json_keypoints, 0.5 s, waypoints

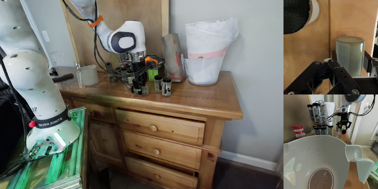R 419 86 27, -1 -2 -100, -68 -74 3, 44. Camera 230 -576 364, 24 85 -46, 94 -32 -11
{"arm": {"points": [420.6, 88.3, 147.0, 440.6, 109.3, 26.2, 397.3, 62.2, 27.8]}}

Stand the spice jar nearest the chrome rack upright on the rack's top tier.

{"arm": {"points": [417.6, 84.3, 141.4, 444.9, 116.4, 21.2, 387.8, 52.8, 21.7]}}
